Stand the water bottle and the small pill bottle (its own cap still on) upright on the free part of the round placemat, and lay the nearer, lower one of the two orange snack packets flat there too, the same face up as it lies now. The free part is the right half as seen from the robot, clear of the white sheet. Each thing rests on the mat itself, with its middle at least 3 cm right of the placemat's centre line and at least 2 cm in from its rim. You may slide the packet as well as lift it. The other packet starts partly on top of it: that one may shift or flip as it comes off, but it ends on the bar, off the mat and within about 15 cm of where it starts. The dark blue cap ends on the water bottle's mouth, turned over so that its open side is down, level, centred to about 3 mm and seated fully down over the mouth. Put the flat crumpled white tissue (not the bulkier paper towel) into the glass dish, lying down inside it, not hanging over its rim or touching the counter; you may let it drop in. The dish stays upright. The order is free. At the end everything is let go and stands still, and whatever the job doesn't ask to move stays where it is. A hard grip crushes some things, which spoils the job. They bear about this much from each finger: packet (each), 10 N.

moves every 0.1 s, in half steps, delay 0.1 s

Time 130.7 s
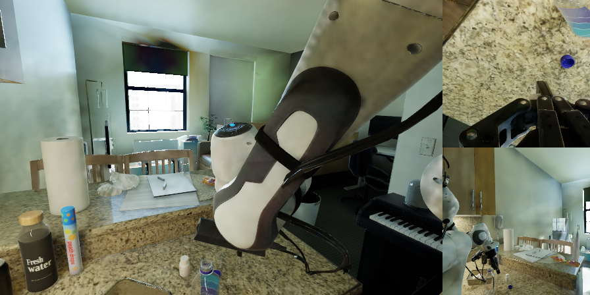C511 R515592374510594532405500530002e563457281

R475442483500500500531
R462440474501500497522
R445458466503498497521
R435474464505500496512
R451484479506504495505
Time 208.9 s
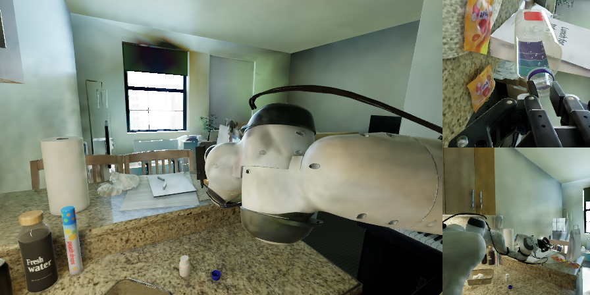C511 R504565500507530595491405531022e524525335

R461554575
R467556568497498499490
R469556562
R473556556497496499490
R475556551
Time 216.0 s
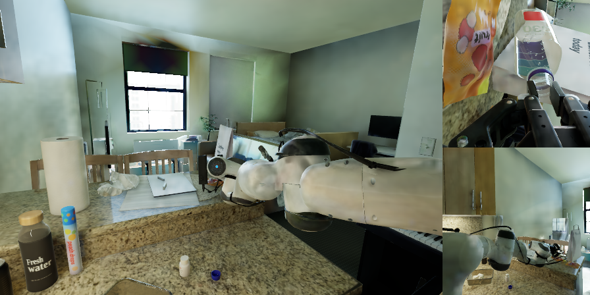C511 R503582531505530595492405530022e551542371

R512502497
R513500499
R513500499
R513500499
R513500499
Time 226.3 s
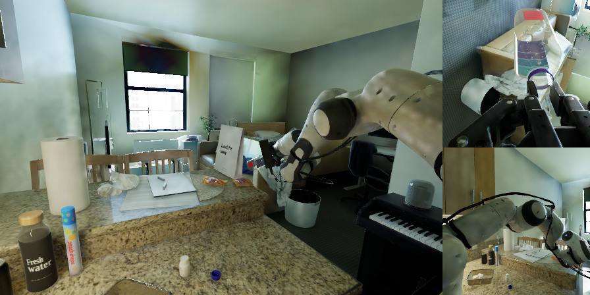C511 R568568538487546588476412542022e586501386

R493498510
R493498510
R497498508
R499498507
hold
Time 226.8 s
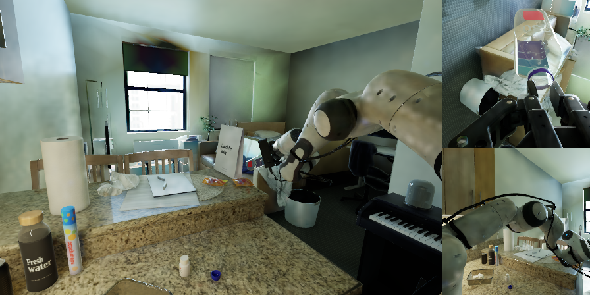C511 R567567539487546588474413542022e586501386

hold
hold
hold
hold
hold
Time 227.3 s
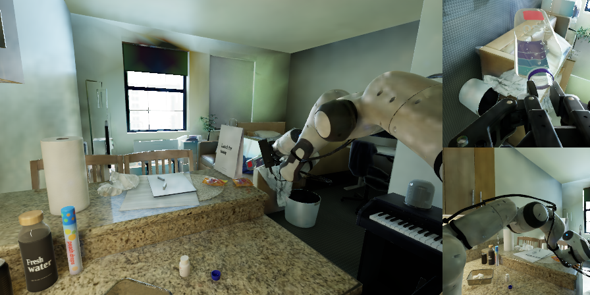C511 R567567540487546588474413542022e587503386

hold
R489506505503500501490
R479514512504500500490
R471522518506498499490
R464526523509498500490
R463526526511500499490
R462524528513500499490
R460522529513498499490
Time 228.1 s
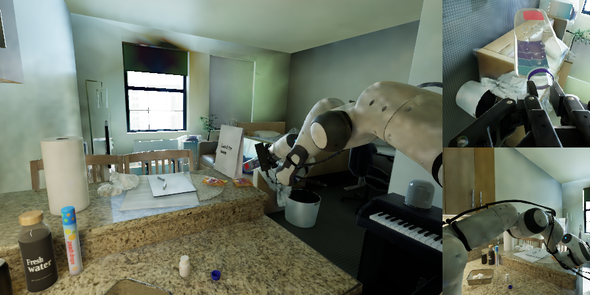C511 R563572542486544589473412539022e585510387

R459520530514496498490
R463520530514498498490
R466520531514498496490
R464518527514498496490
R463514526512496497490
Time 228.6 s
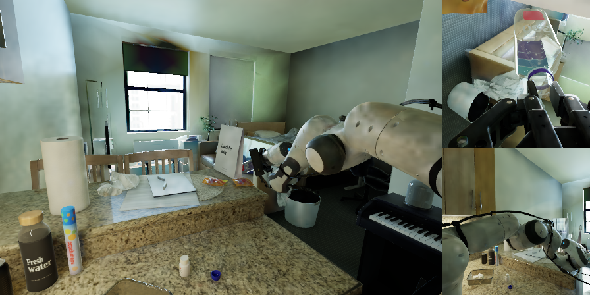C511 R557577546485540591472410535022e583523388

R467506519510496498490
R473500512508498499490
R478494510508498499490
R481492506505500498490
R480492505e496526495
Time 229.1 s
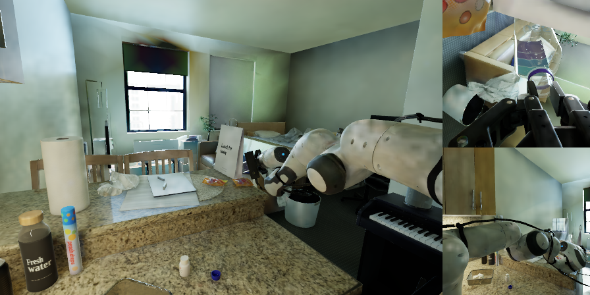C511 R551579548484537592471409531022e584534388

R479494503
R477496502
R477498502
R480498500
R486498498
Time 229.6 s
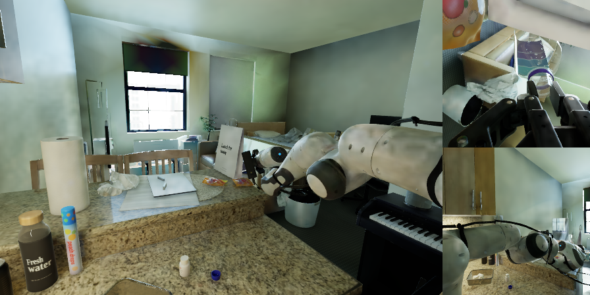C511 R548579548485536592471409531022e584536388

R488498497
R489496496
R490496493
R490498493
R492498493
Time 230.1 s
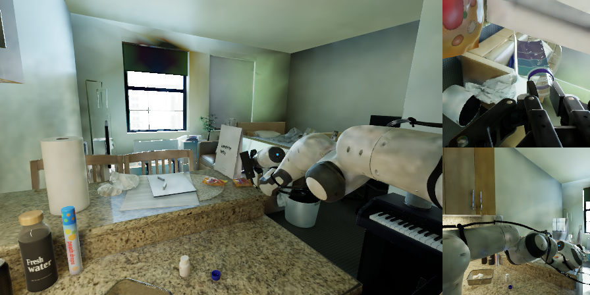C511 R546579548485536592470410530022e583537387

R494496492
R494494492
R496492491
R497490493
R499488492
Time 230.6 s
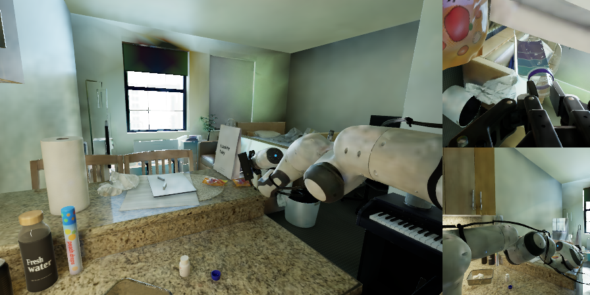C511 R544580547484536592469410530022e581537387

R499486492
R499486492
R501486493
R502488495
R505488496
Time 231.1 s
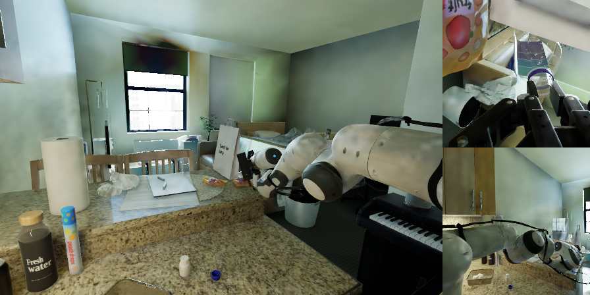C511 R542580546484536592469410530022e579536387

R507488497
R507488497
R507488497
R509492496
R512502497
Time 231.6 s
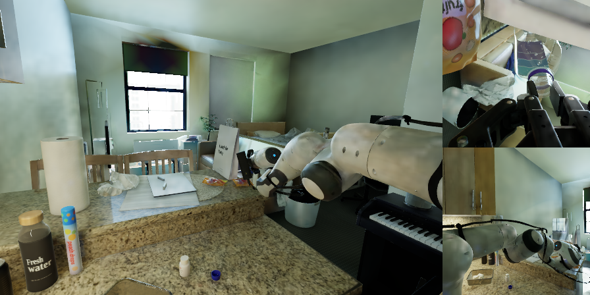C511 R541578546484535592470409529022e578534387

R514510496
R514514496
R510512498
R504508500
hold
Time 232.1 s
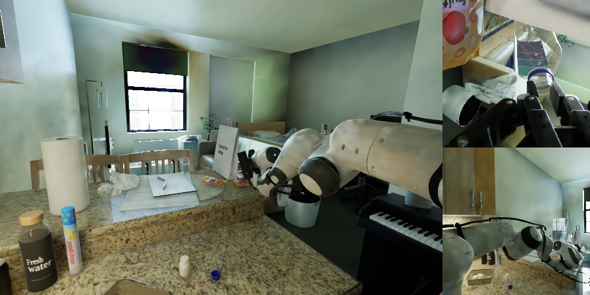C511 R543578545485536592470409530022e577532386

R496498502
R496498502
R496498502
R496498502
hold
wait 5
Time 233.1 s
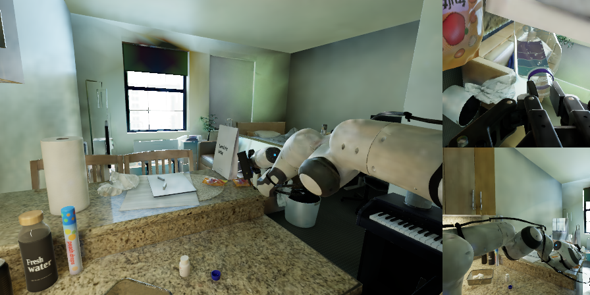C511 R543578545485535592470409530022e577532386

R503504501
R503504501
R499504503
R498504505500502500490
R494504507500504500490
R493504508
R490504507502504499490
R487506506
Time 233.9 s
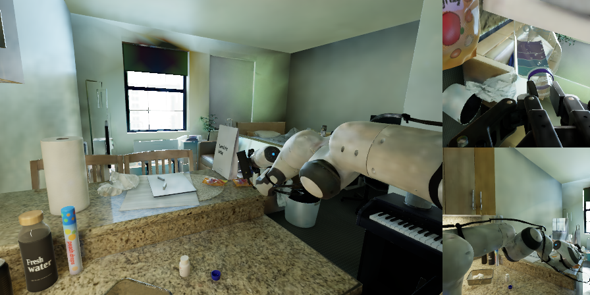C511 R543578546486536592471409531022e577533386

R485506505500504500490
R485506505500504500490
R485504505
R485504507502504499490
R486504502
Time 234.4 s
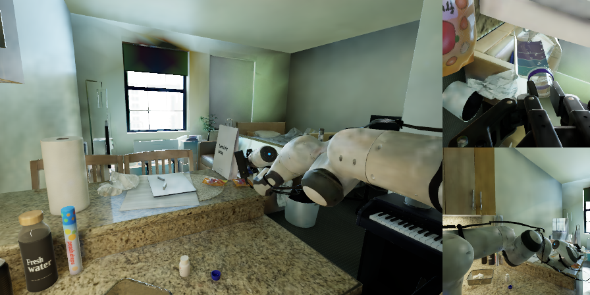C511 R541578548489536593472410532022e578537386

R486504498e499512498
R486506493
R489502494
R490500493
R492500493
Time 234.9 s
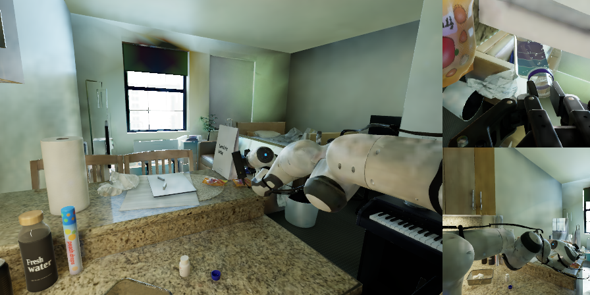C511 R538578547490535593472409532022e578540386

R495500494
R495498494
R500496491
R504494489
R508492490
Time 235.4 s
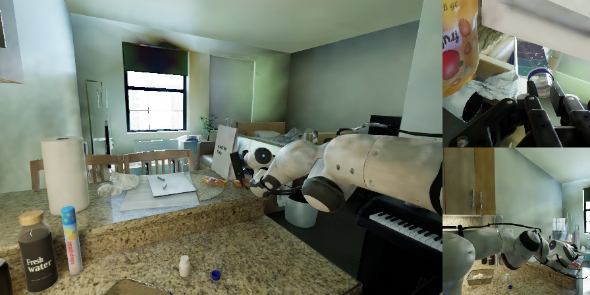C511 R536580546489536593472409531022e576539385

R510490489
R510488489
R509488487
R509488487
R510488484498504501490
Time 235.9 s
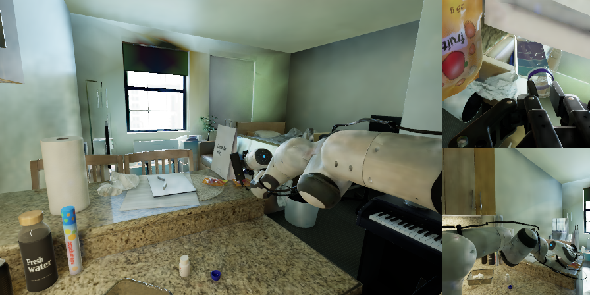C511 R536580545489535593472409531022e572536384

R510488484
R510488484
R510490482
R511492482
R511492480
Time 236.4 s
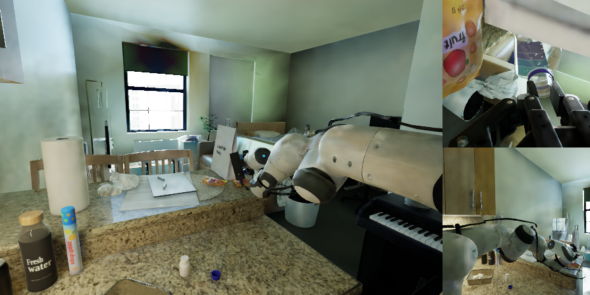C511 R536579543490536593472409532022e569532383

R511492480497500499490
R509492481
R508492479
R505494478
R505496478
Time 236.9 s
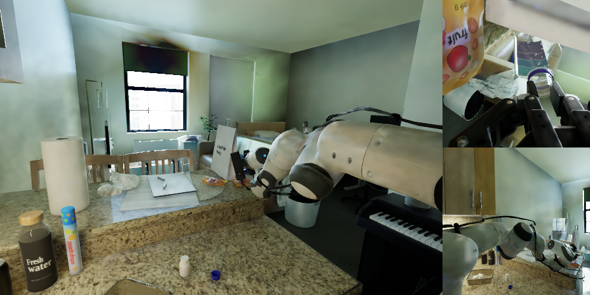C511 R537578542490536593472409532022e566530382

R504496480
R503496483
R504496485
R502496486
R506498489
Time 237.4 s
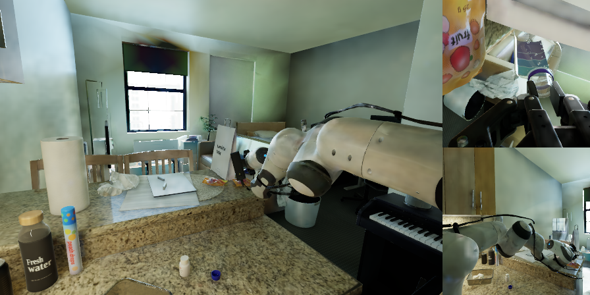C511 R536578541490536593472409532022e564528382

R511504491
R513508494
R512508497
R509506500
R505502502
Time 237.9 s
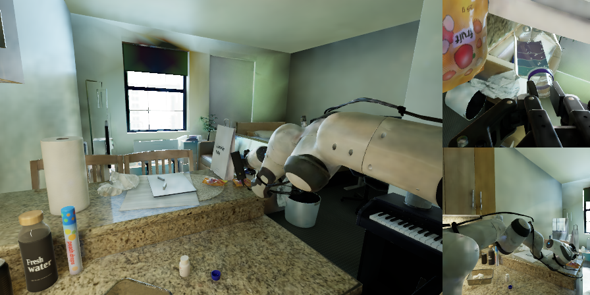C511 R537578539490537592472410533022e563525381

hold
R499498503
R499498503
R499498503
R499498503
R499498503
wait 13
R510494507
R521484512
R532474516
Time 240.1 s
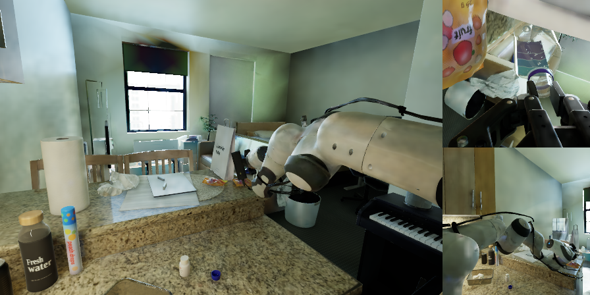C511 R538577539490537593471410533022e563524381

R541466517
R543458494
R543454469
R542456442
R542464419
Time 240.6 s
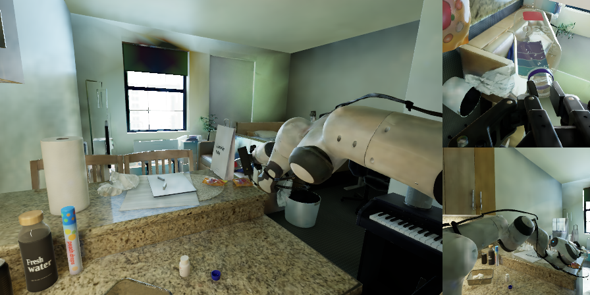C511 R546570542490534593471409530022e567520383

R542470404493502499490
R544474394491504500490
R546472389490504498490
R552470386490504498490
R541462382486498493490e492358440
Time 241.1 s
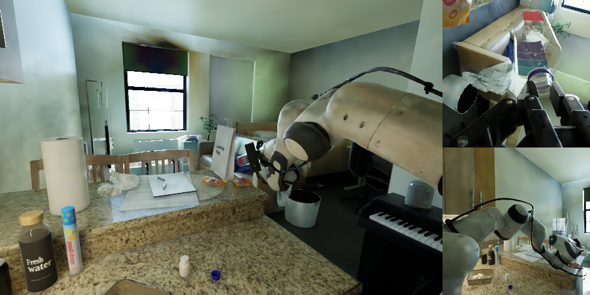C511 R552563531489533594471409529022e563505378

R531456376481494487490e507346433
R501454381475484478490
R471452383470478472490
R449458393466474469490
R439462405465474466490
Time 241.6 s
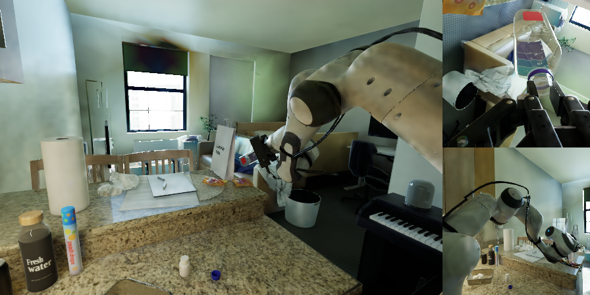C511 R553554518485542590456416532022e565485371

R434466413466474465490
R438466421468472464490
R442472430471472465490
R464480444477478473490
R460482450478476471490
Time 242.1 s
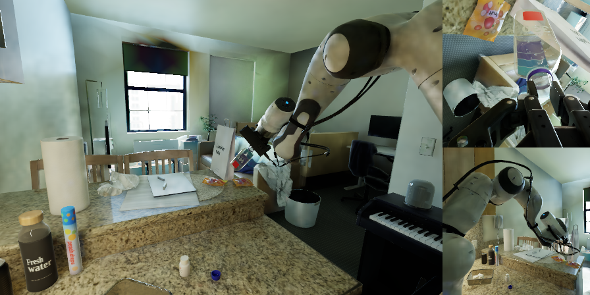C511 R539547507482560577434434536022e579468364

R449494455476474467490
R433502454472472462490
R422510459470470463490
R416516461469470461490
R415524468469468461490
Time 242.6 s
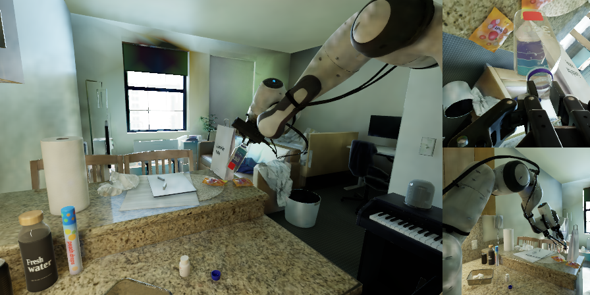C511 R529542502484574566416454531022e588464363

R414534475469468461490
R412544485468468464490
R408550491468470464490
R408552496472472467490
R407552498473472469490
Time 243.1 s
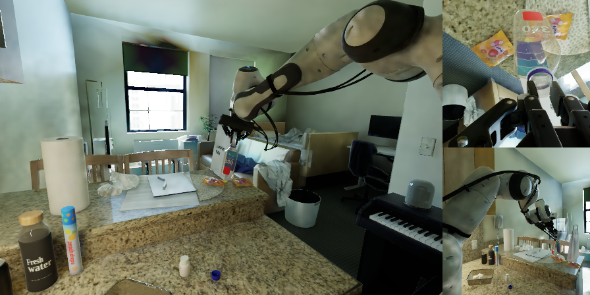C511 R515542498493586550404481518022e583469367

R412556505475476474490
R423558509479480479490
R437556511484486483490
R449556514489492490490
R461552516492494493490
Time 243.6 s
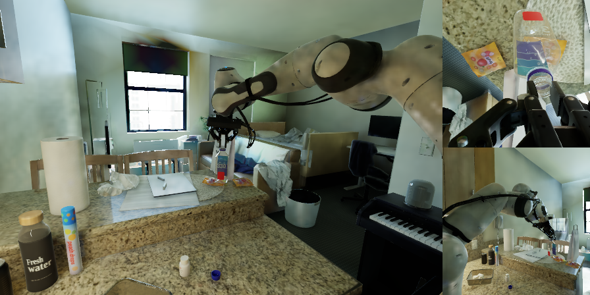C511 R503547499500592539400497507022e573484374

R468546512495496494490
R473542508495498494490
R474536501496498495490
R473534499496498495490
R474536496
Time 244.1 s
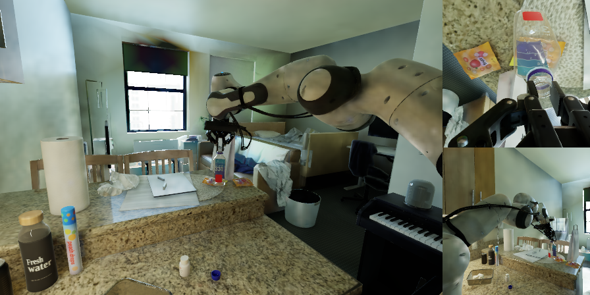C511 R501551503500593538400498505022e567496378

R473536495498500495490
R474534492
R475530487
R477526484498498495490
R481522482496498495490
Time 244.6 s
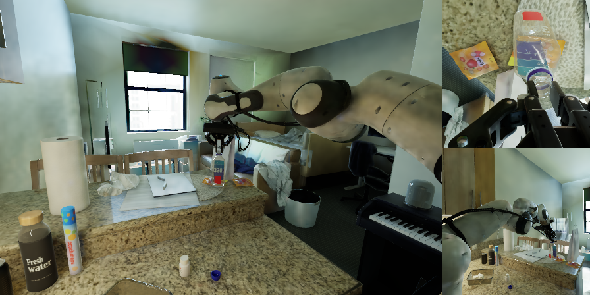C511 R499554505500593538400498506022e564502379

R483520481496498495490
R483520481496498495490
R482518484
R488514488
R495508494
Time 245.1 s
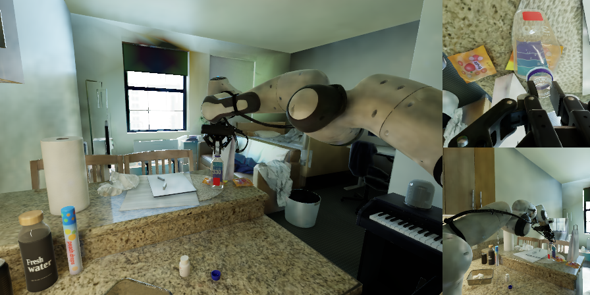C511 R497556503501593537400499505022e563505378

hold
R507498501
R505498502
R503498501
hold
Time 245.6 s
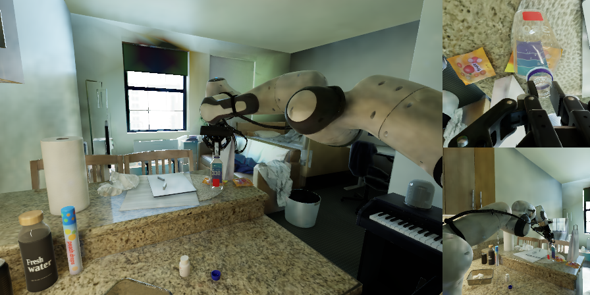C511 R497557503502593537400500505022e562505378

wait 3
R498506501
R496514502
R496514502
R494518505
R492520506501500502490
R490518507e492528501
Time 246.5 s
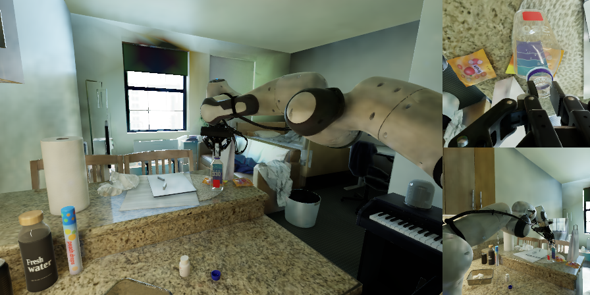C511 R497558503502593536400500505022e562506378

R492520506
R492516506
R492514506
R493514508
R493514508
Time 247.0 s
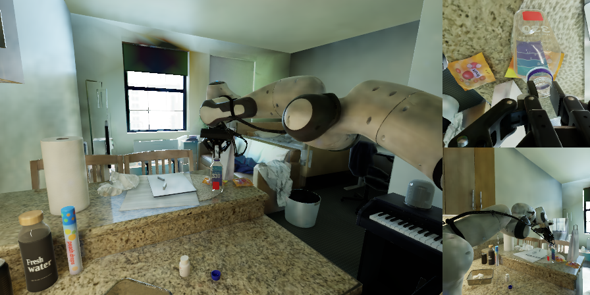C511 R497560503501594535400499506022e561509378

R493514508
R493514508
R493514508
R492514506
R493514503
R495514502
R494514501
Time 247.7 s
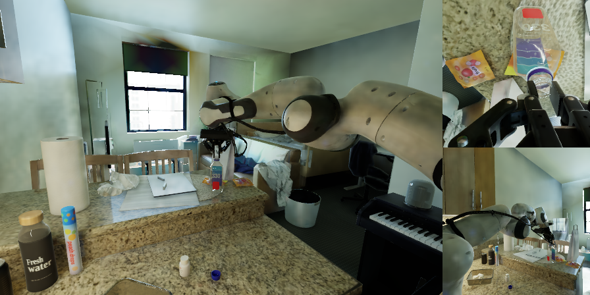C511 R497560504501593536400500505022e561509378

R494512501
R494512501
R496506500e503498501
R497498497e504492500
R498492496e507484501
R498484496e512476501
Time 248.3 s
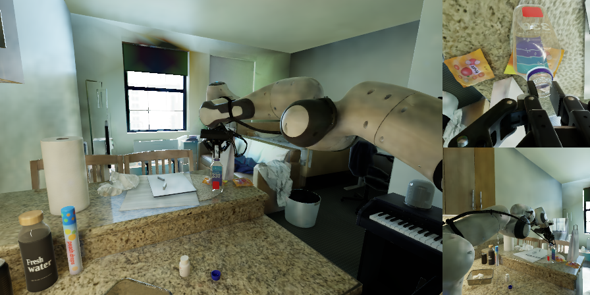C511 R497560504501593537400499505022e560510378

R496486500503500503490e518462501
R495486502506500504490e522450499
R496490502505500502490
R503492497
R503494492
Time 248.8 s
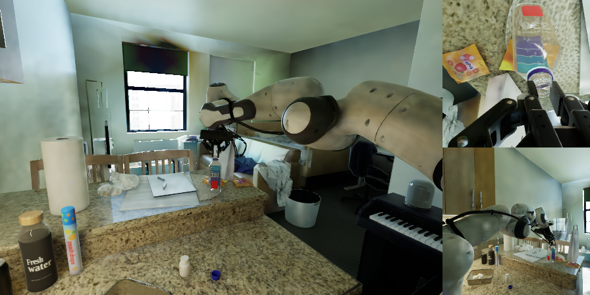C511 R495560506499592539400497503022e561509378

R503496492e516454497
R503498492e516454497
R503500492e516456497
R505500491e516456497
R504500489e516456497
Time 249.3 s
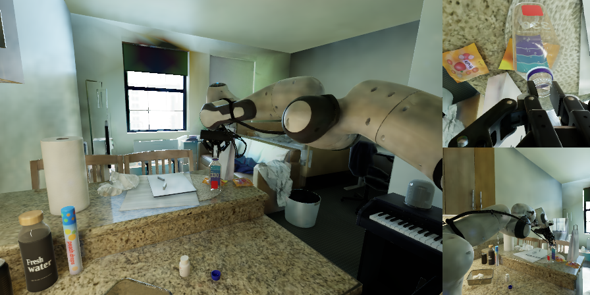C511 R495560506499592540400498503022e561509378

R504500489e514456498
R504500489e514458498
R504500489e514458498
R507500490e514462498
R507502490e513466499
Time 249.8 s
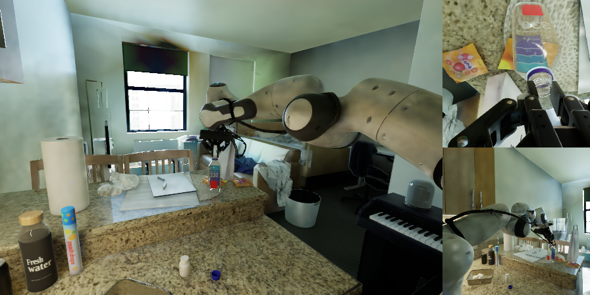C511 R495560506498592540400497504022e561507378

R507502492e511472499
R504504494e511478499
R503506497e509484500
R501504497e507488501
Re507490501
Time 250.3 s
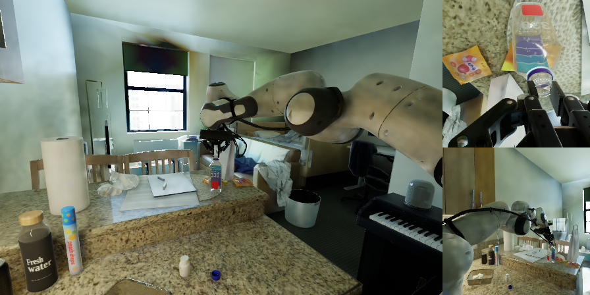C511 R496560505500592540400498505022e562505378

Re507490501
Re504492500
Re504492500
Re504492500
R498500501503500501528e504490498
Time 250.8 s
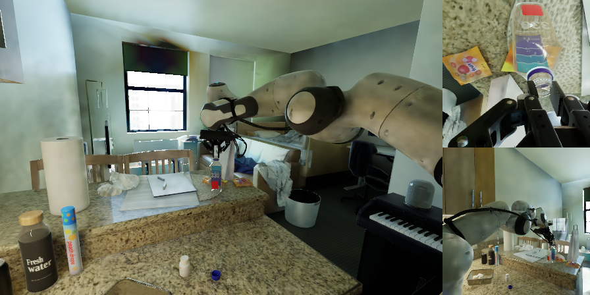C511 R496560505500592539400498505022e562504378

R498500501503500501528e504490498
R500500500503500501528
R502500499500500500519
R503500501500500500511e500498500
hold
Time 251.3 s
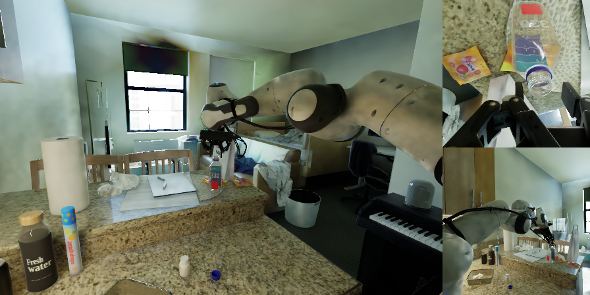C511 R496560505499592540400497505049e563503378

hold
hold
hold
hold
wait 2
R495500498
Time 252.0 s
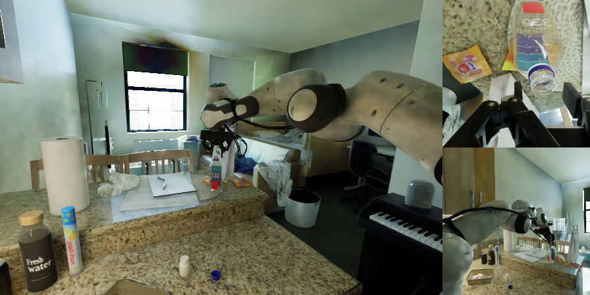C511 R496560505500592540400497505050e563503378

R496482491
R497464484
R512440488507496501500
R527424492513492500500
R552428509525488502500
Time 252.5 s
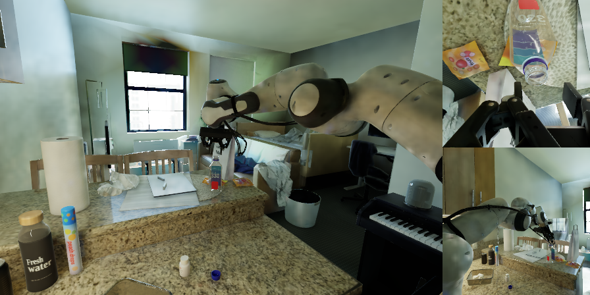C511 R495555505498590543400496503050e564498377

R573438521534484502500
R565466512526488499500
R566474510528486498500
R559472515532482498500
R557464529539480500500
